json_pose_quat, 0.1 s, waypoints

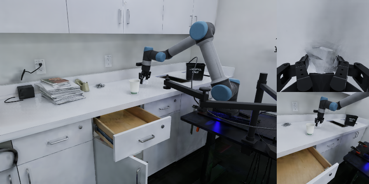R 633 243 53, 12 5 -99, 12 -99 -3, 53. Camera -559 1314 457, 73 -62 -30, -64 -76 1
{"arm": {"position": [0.633, 0.243, 0.053], "rotation": [0.020, -0.996, -0.059, -0.063], "gripper": 0.053}}

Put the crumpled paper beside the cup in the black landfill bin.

{"arm": {"position": [0.633, 0.242, 0.054], "rotation": [0.022, -0.996, -0.058, -0.066], "gripper": 0.014}}
